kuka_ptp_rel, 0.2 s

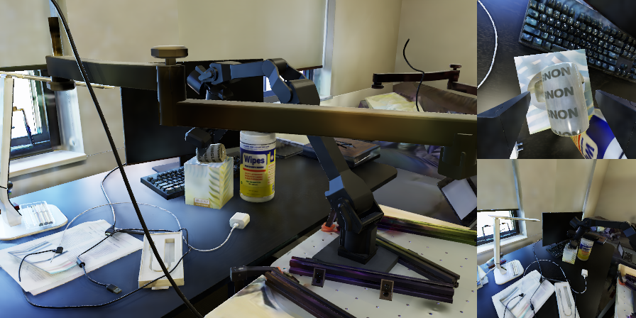R joints -9 128 119 -58 7 -22, 517 -100 175, 36 -18 -91, 16 -95 25, 75. Camera -321 795 527, 60 -74 -30, -78 -63 0

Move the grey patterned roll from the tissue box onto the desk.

PTP_REL {A1 -0.06, A2 0.38, A3 -0.05, A4 0.42, A5 -0.03, A6 -0.06}
GRIP(74.8)
